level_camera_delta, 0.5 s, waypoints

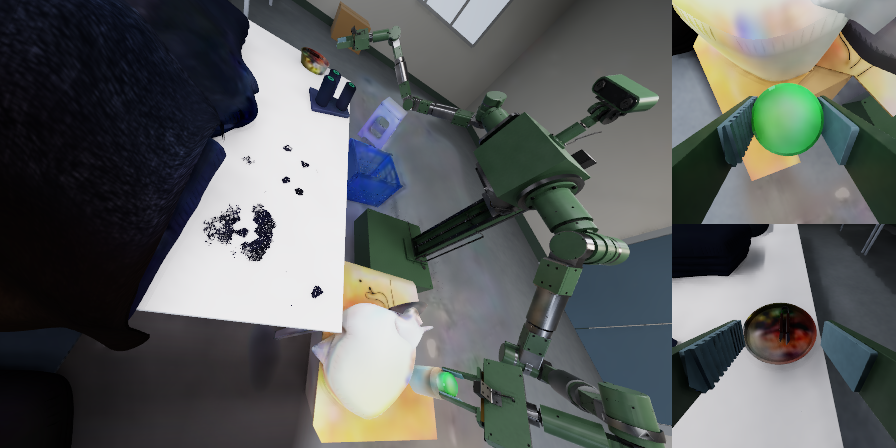R 187 336 1361, -82 57 4, 5 0 100, 69. L 541 458 -75, -39 89 24, 51 -1 86, 51. Base. Camera 495, 37 76 53, 90 -44 0

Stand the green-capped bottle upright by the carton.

R500500500500500500499 L484352506500530500459 B500500500
